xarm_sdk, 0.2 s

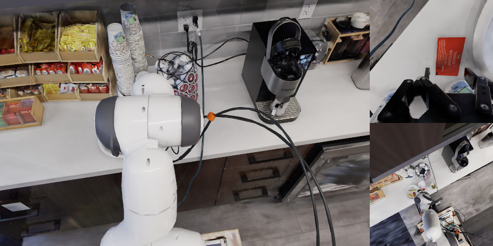R 522 -19 29, 17 -16 -97, 68 74 0, 62. Camera -147 -64 1078, 58 -6 -81, -12 -99 -1
arm.set_servo_cartesian([522.2, -18.9, 29.4, -179.8, 13.8, 137.6])
arm.set_gripper_position(624)

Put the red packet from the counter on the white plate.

arm.set_servo_cartesian([525.0, -17.2, 13.4, -179.9, 13.3, 137.5])
arm.set_gripper_position(630)
